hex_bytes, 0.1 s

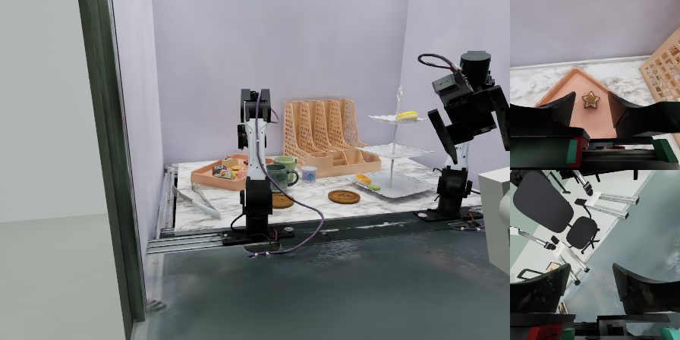R 449 181 699, -40 34 -85, -73 45 52, 88. L -21 380 1532, -11 35 93, 99 0 12, 68. Camera 478, 0 30 95, 100 0 0

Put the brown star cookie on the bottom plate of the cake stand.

80080080080080080000077C7FA8318008008003C8
